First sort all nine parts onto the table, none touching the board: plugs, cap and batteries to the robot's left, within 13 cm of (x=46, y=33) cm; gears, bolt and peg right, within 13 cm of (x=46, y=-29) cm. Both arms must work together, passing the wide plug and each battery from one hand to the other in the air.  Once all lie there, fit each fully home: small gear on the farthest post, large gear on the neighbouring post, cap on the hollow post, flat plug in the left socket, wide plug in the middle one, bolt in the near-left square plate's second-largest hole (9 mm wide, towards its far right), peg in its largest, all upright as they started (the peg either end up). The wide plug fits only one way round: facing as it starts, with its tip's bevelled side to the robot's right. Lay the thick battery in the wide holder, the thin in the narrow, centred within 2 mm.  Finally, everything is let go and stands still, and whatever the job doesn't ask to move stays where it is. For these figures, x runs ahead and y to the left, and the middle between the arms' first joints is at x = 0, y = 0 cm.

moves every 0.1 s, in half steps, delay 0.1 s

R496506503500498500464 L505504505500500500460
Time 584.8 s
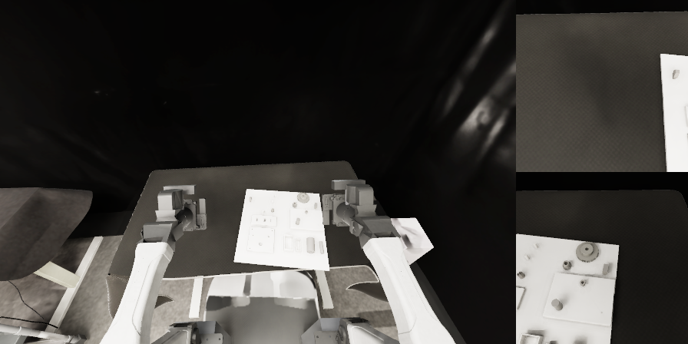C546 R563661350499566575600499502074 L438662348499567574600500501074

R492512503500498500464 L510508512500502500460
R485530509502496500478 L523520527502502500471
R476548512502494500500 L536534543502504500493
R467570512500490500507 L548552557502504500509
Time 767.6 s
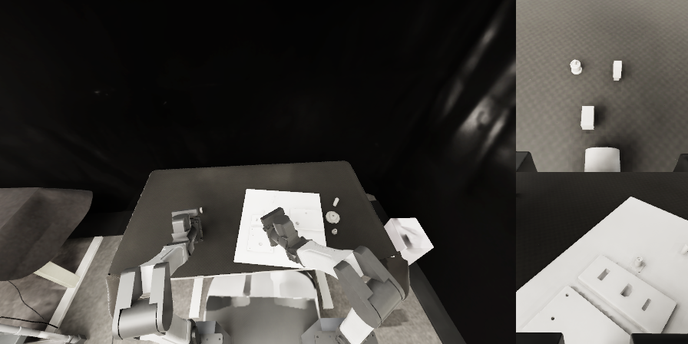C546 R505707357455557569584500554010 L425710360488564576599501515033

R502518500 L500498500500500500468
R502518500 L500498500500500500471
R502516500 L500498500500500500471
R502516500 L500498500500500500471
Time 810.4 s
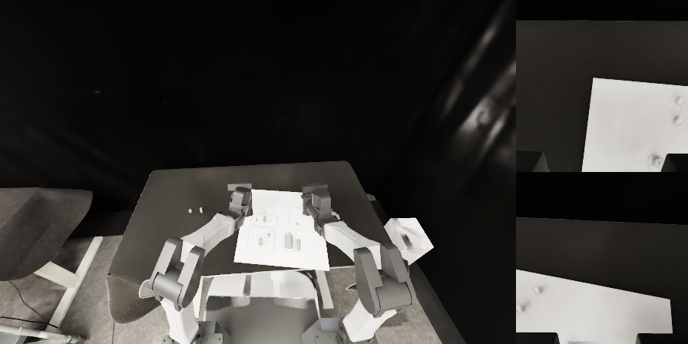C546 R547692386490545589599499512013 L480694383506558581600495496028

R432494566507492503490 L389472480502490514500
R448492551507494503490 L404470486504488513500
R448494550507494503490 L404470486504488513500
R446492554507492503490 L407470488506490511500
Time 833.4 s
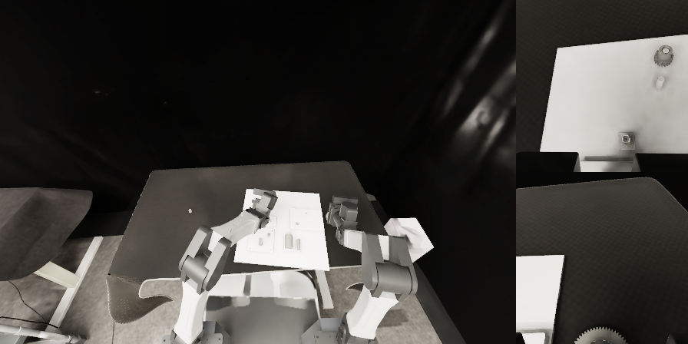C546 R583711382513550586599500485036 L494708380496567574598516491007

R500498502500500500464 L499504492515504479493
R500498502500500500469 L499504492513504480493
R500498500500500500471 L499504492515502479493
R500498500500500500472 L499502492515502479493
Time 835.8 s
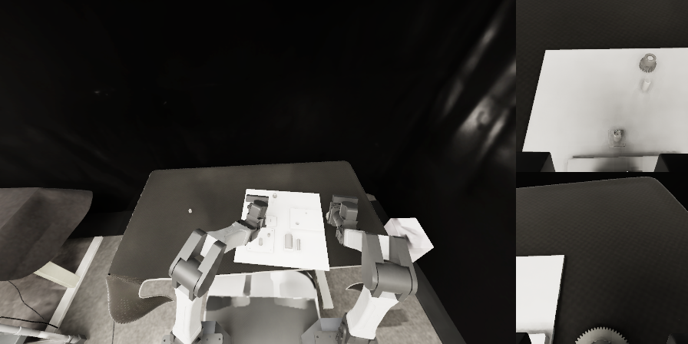C546 R583710382513551585599500485030 L496710379511559580599500486024

R498432500 L487458506504492501500
R489424504504498499490 L487446506506492501500
R476424504504496499490 L485434509508490501500
R452438506502490500490 L477418510508490501500
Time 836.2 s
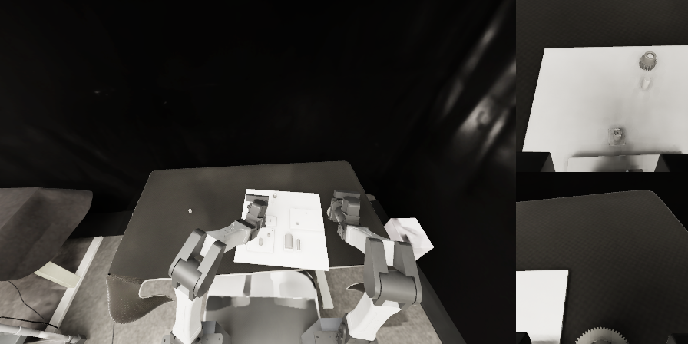C546 R582701383512549586599500486030 L496710379511561578599500486024

R436450507500488500490 L467402512510488500500
R425466511500486500490 L451392512512486500512
R421474513502486500490 L436382515514484500512
R431478512504488499490 L426380521516480499506
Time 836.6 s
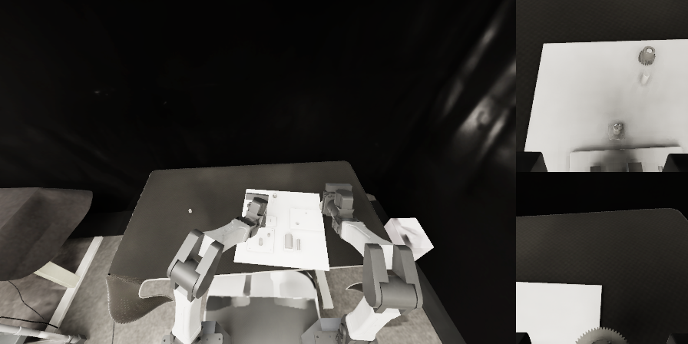C546 R571694386504548588600500496030 L494708377512565575599500484033

R432482516504490501490 L411388525516478501500
R432486520504490501490 L404400520517478503500
R427490525504488501490 L396408518515480506500
R448502519502494500490 L415416512515482506500
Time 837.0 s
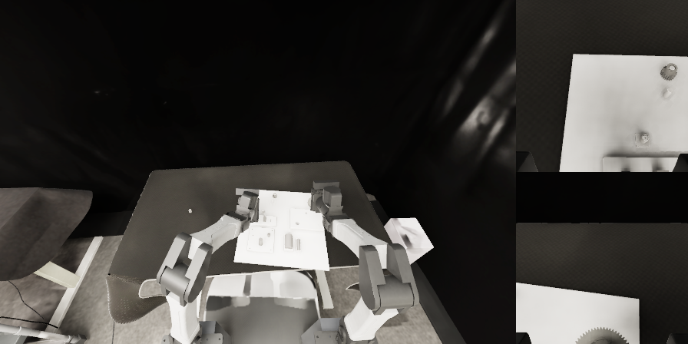C546 R557690389495545589600500506030 L485702379509565576599497490035

R450516519500494500490 L408424510514484508500
R446522519500492500490 L399432505512484510500
R431516526502490502490 L383434504510482510500
R444508526504492501490 L395436502510482510500
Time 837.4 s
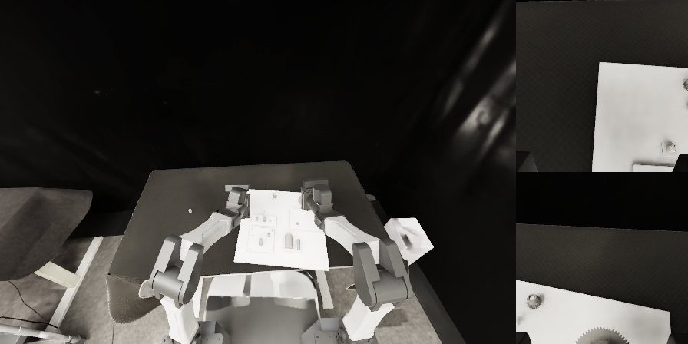C546 R547690391488545589599500514030 L476699382507565576600496495035

R444504528506492501490 L394440498510482512500
R445504532509492503490 L396446495508484513500
R435506533509490503490 L384448495508482513500
R446506529509492503490 L396448495508484513500
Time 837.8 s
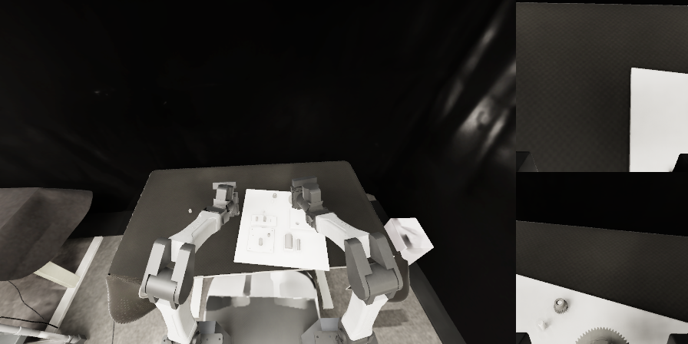C546 R536691393481544588598500521030 L463697383503566575600495500035

R448506529509492503490 L395450493508484513500
R448504531511492502490 L397450493508484513500
R439506535511490504490 L387450493508484513500
R448504527511492502490 L400448495509484515500
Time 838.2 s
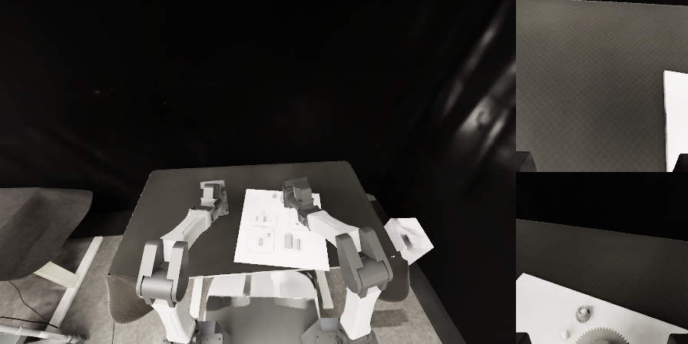C546 R525692396475543587596500528030 L449698384499567574600495506035

R454508526509492503490 L400454495509484515500
R458508525509492503490 L402458496509484515500
R458510527509492505490 L396460499509484515500
R459516523509492505490 L384472499507482515500
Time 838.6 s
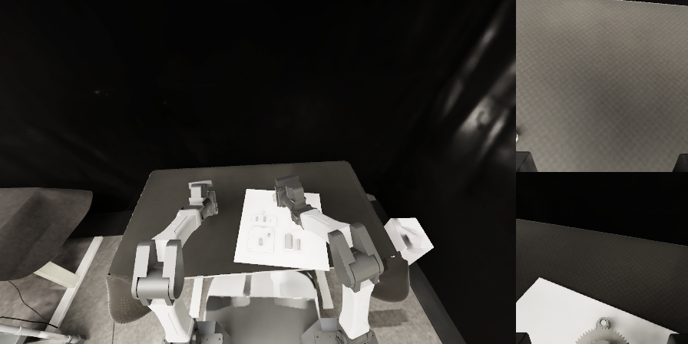C546 R519693398471541586595500532030 L440698384497568573599494510035

R463518521509492503490 L385482501507482515500
R471516519509494503490 L401488505505486515500
R479514518509496503490 L414494507505486515500
R487512516509496503490 L425492511507488517500
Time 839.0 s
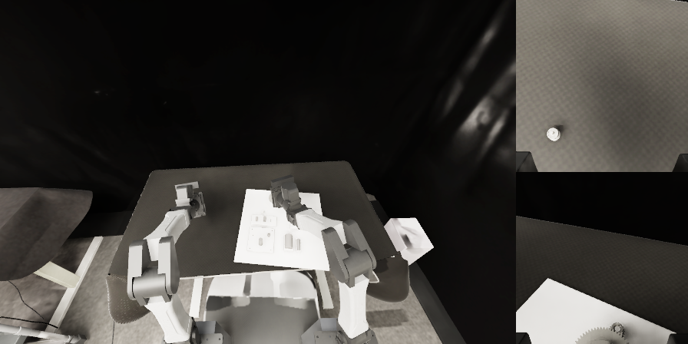C546 R515696400469541586594500534030 L427701383493570571599494516035

R491512516507496503490 L429482514511488516500
R490512514507498503490 L436472517515490518500
R492514512507498503490 L439468521515490518500
R492514512507498503490 L441468520515490518500
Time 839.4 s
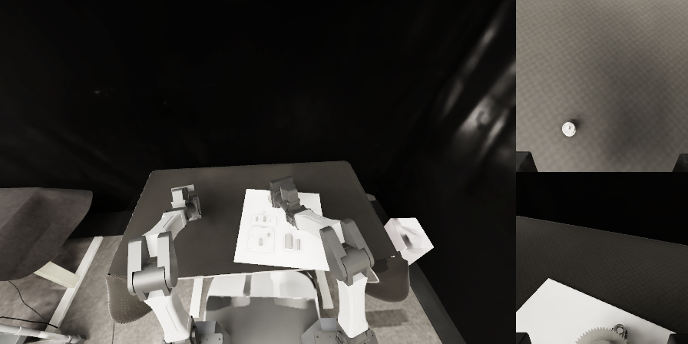C546 R514698400469540586594500534030 L422706382493572569598494517035

R491516510507498503490 L444470518513488518500
R493520507 L442470518513488518500
R495522505 L446464517516488520500
R495526505 L445462520516488520500
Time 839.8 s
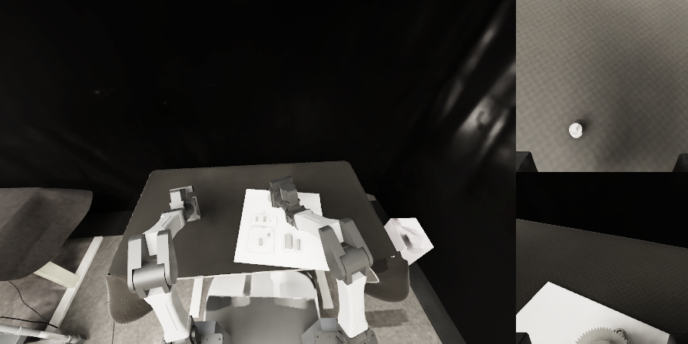C546 R514697401468538587594500534030 L420708382493573568598493518035

R494530503 L444462518516488520500
R496532501 L448464515514488520500
R496532501 L450462515514490520500
R498528498 L454460514514490520500
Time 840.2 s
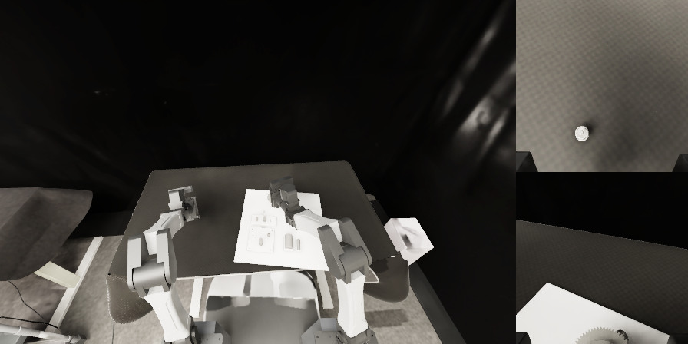C546 R513698402468537587594500534030 L418709383492572569598494518035

R498526498 L456458514513490518500
R498526498 L456460514513490518500
R497528496 L456460514513488518500
R497528496 L459462511513490518500
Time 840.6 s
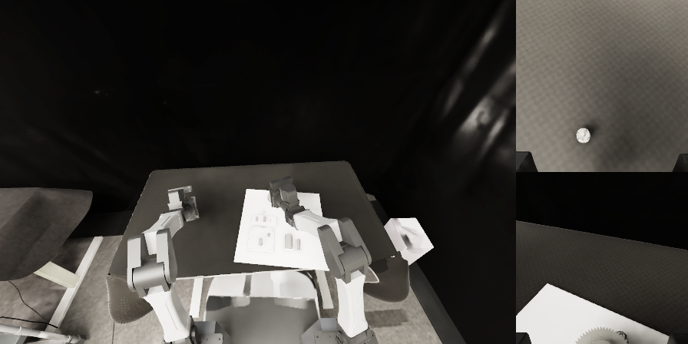C546 R513698402468537587594500534030 L417709383491571570598494518035

R499528494 L467466508511490514500
R499522494 L474470504506490511500
R497510496 L484476499504492510500
L489478498503494506500
